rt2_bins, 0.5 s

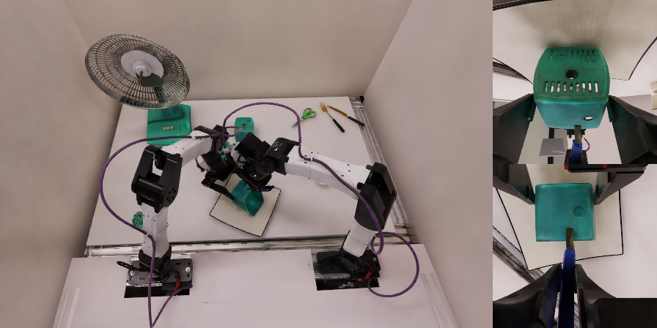R 226 -8 158, 25 31 -92, 80 -60 1, 13. L 264 51 82, -25 -36 -90, 80 -60 1, 78. Camera -210 42 964, 55 -3 -84, -5 -100 0

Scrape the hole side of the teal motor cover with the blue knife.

0 109 139 128 127 128 143 255 128 128 128 128 128 128 86
